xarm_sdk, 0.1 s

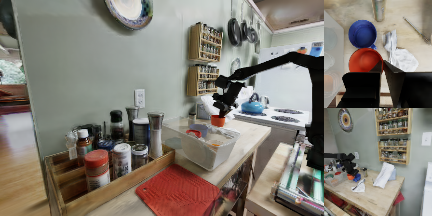R 386 25 119, 31 5 -95, 1 -100 -5, 2. Camera 41 760 317, 74 -64 -20, -65 -76 1
arm.set_servo_cartesian([385.5, 25.4, 118.9, -176.7, -18.3, -0.6])
arm.set_gripper_position(21)

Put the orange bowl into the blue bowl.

arm.set_servo_cartesian([433.7, 44.8, 119.7, -176.6, -18.5, -0.7])
arm.set_gripper_position(0)
